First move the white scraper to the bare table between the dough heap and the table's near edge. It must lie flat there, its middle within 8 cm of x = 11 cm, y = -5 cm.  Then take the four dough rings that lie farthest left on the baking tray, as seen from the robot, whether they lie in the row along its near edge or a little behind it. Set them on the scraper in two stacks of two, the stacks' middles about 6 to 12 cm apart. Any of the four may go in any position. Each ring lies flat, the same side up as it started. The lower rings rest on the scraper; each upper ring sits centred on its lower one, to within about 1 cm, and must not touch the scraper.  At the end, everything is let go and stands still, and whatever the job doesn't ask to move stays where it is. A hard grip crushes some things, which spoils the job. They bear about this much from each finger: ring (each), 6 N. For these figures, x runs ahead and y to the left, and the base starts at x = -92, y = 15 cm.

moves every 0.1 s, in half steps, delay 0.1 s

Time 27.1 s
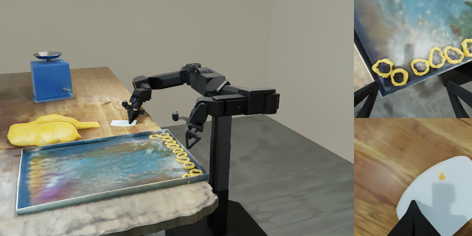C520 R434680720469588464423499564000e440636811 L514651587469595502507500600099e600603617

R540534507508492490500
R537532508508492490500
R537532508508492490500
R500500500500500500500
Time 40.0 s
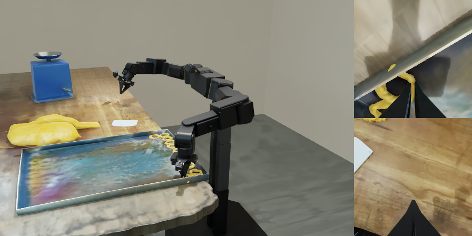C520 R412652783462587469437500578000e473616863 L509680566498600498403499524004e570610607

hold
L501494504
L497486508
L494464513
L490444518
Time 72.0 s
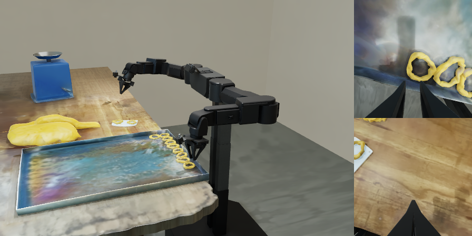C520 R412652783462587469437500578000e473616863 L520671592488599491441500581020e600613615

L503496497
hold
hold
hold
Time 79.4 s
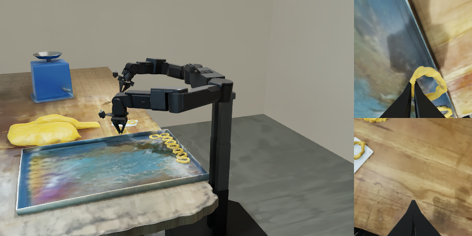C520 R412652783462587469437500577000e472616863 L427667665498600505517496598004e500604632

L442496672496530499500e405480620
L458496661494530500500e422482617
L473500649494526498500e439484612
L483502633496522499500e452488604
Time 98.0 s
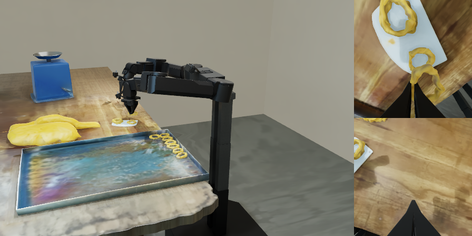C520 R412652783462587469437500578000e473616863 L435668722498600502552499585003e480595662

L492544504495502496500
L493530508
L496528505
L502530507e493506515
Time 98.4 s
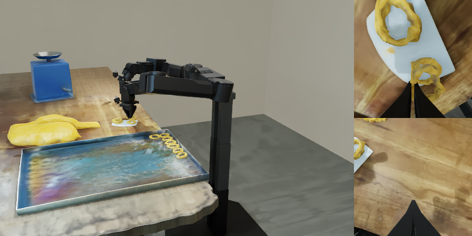C520 R412652783462587469437500578000e473616863 L434674722499600500552500585003e479596665

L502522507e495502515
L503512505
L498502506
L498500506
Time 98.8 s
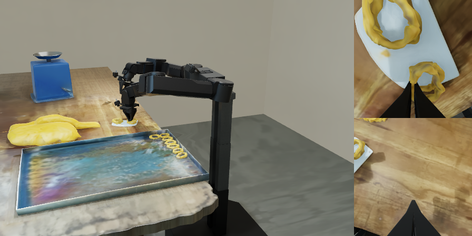C520 R412652783462587469437500578000e473616863 L434677722500600501552499585003e478597666

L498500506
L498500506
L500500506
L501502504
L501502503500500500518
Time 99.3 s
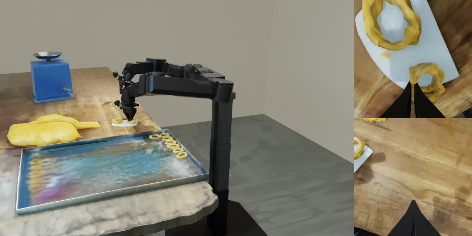C520 R412652783462587469437500578000e473616863 L434677722500600500553500585003e478597666

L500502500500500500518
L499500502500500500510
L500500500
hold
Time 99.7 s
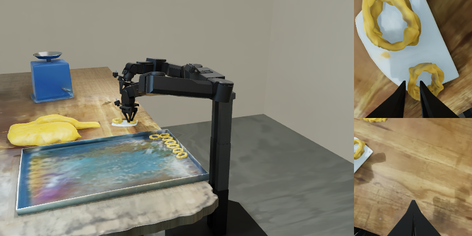C520 R412652783462587469437500578000e473616863 L434677722499600500553500585020e478596666

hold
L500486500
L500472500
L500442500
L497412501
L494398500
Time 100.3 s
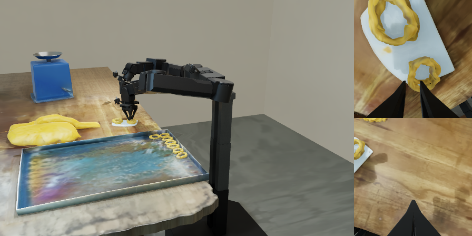C520 R412652783462587469437500578000e473616863 L434668723501600499553501585020e480592667

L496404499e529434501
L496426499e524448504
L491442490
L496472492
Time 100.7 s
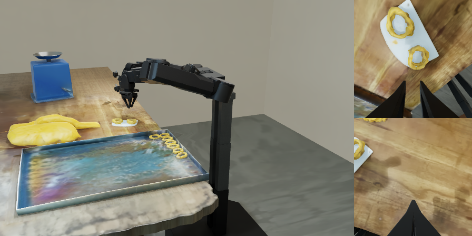C520 R412652783462587469437500578000e473616863 L434654723499600499554501584020e483583667

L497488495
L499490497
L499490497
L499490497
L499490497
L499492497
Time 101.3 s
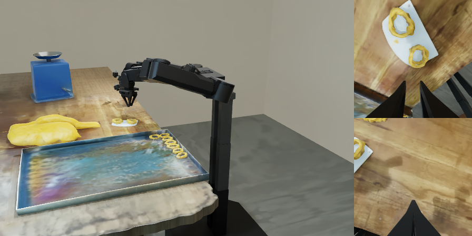C520 R412652783462587469437500578000e473616863 L434653724500600499554501584020e484582667

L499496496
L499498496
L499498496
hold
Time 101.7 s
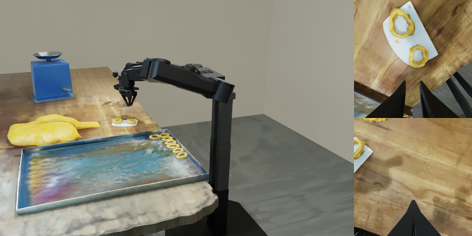C520 R412652783462587469437500578000e473616863 L434653723500600500553501584020e484581667

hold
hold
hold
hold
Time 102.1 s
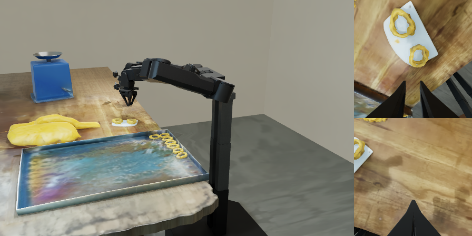C520 R412652783462587469437500578000e473616863 L434652723499600500553501585020e484581667

hold
hold
hold
hold
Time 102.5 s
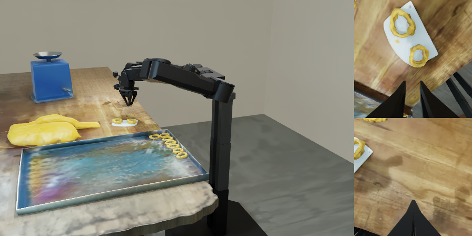C520 R412652783462587469437500578000e473616863 L434652723499600500553501585020e484581667

hold
hold
hold
hold
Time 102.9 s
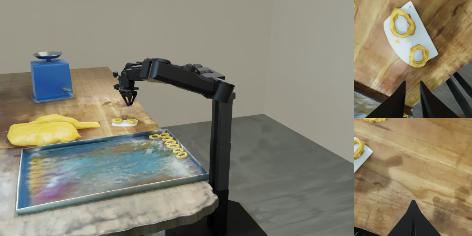C520 R412652783462587469437500578000e473616863 L434652723499600500553501585020e484581667

done
